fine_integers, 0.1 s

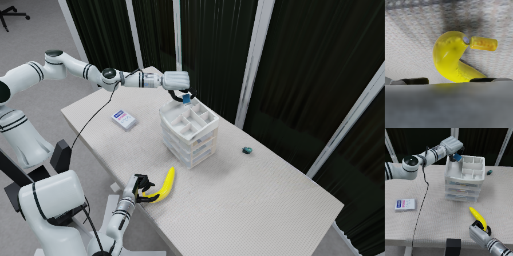R 266 -157 58, 65 -37 -67, 27 93 -25, 53, tips -19 88 125, -34 131 143, -33 83 87, -45 85 69, -60 79 59. L 567 -5 256, 26 -26 -93, 69 -62 37, 30, tips -11 94 118, 6 120 146, 14 81 85, 30 85 76, 47 83 69. Camera 79 -583 967, 43 48 -76, 75 -67 0
26606,-15663,5800,2045,23346,-4321,5290,-1903,8815,12493,-3411,13141,14346,-3294,8264,8738,-4477,8465,6912,-6016,7937,5919,56677,-488,25593,25427,11251,1959,3006,-1108,9405,11825,568,12043,14627,1379,8109,8498,3003,8549,7589,4670,8329,6939

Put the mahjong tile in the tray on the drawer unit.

24917,-16039,5963,4524,22217,-4705,6044,-1897,8833,12472,-3411,13141,14346,-3294,8264,8738,-4477,8465,6912,-6016,7937,5918,56748,-460,23700,25417,11290,2020,0,-1108,9401,11832,568,12035,14625,1379,8109,8498,3003,8549,7588,4670,8330,6939
